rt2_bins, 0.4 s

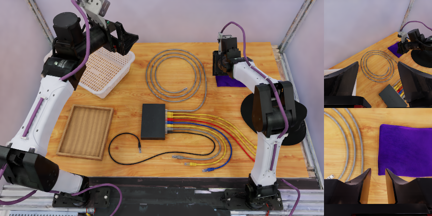R 531 -226 81, 69 3 -72, 5 -100 1, 30. L 417 134 413, 76 -65 -8, -64 -76 9, 84. Camera -165 8 958, 50 1 -87, 1 -100 -1

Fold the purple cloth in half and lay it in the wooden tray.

0 134 127 117 128 131 125 163 128 128 128 128 128 128 1
